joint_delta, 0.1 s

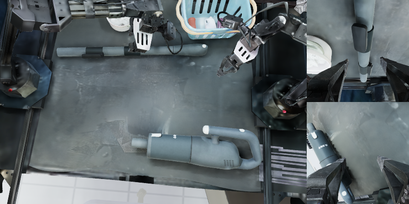R joints -43 -30 51 37 63 -17, 55 -230 161, -29 49 -82, 67 -51 -54, 57. L joints 20 34 -17 4 93 14, 165 83 85, -5 36 -93, -99 -10 1, 56. Camera -265 -30 906, 25 2 -97, 8 -100 1

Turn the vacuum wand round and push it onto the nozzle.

R585479574595504397501 L497507482501516496501
